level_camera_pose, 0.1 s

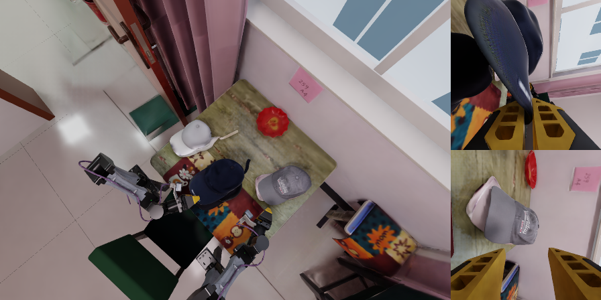R 189 1095 -38, 42 33 84, 16 -94 29, 49. L -139 1017 27, 94 6 33, 12 -98 -18, 5. Camera 1256, -1 97 24, 100 1 0
R547774241542533584516406529049 L465754257594506533512402482005

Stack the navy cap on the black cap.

R547774241542533584516406529050 L468754253593503536509401486000
